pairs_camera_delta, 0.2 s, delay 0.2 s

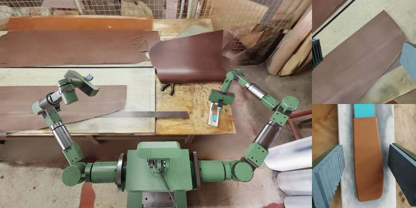R 427 37 1248, -8 73 68, -97 -21 11, 45. L -361 -112 979, 2 -9 100, 79 62 4, 86. Camera 1136, 0 -48 -88

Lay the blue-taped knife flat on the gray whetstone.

R: position x=-2 y=+0 z=+0 rotation rx=+0.4 ry=-0.4 rz=+0.2 grip=-34 | L: rotation rx=+0.0 ry=-0.1 rz=+0.0
